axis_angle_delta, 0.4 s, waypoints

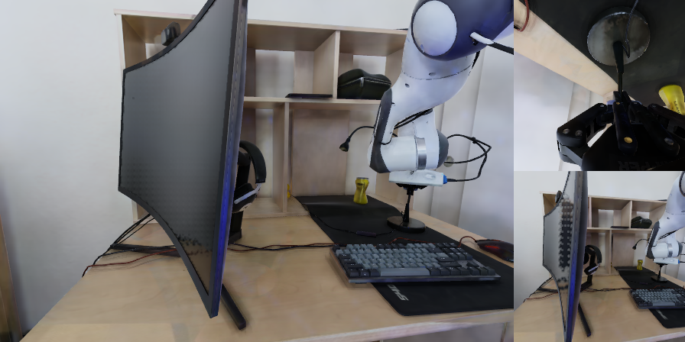R 726 -269 141, 44 -44 -79, 70 71 -1, 8. Camera 9 417 348, 97 -16 -16, -16 -99 0

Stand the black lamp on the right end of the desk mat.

position: -0.3 0.0 0.0; rotation: 0.66 -0.62 -0.43 0.4; gripper: 4.8
